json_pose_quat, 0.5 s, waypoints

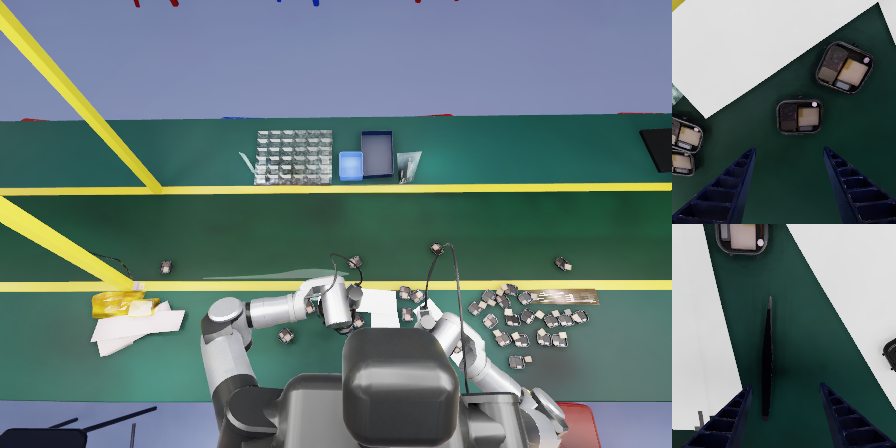R 180 -198 42, 6 0 -100, 5 -100 0, 59. L 264 76 48, 0 0 -100, -61 -79 1, 60. Camera 53 45 1259, 42 2 -91, 0 -100 -2
{"right": {"position": [0.180, -0.198, 0.042], "rotation": [0.001, 0.999, 0.024, 0.028], "gripper": 0.059}, "left": {"position": [0.264, 0.076, 0.048], "rotation": [0.002, 0.946, -0.323, -0.002], "gripper": 0.060}}

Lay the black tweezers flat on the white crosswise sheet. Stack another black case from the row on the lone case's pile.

{"right": {"position": [0.176, -0.181, 0.031], "rotation": [0.002, 1.000, -0.021, 0.003]}, "left": {"position": [0.269, 0.058, 0.031], "rotation": [0.000, 0.951, -0.309, 0.000]}}
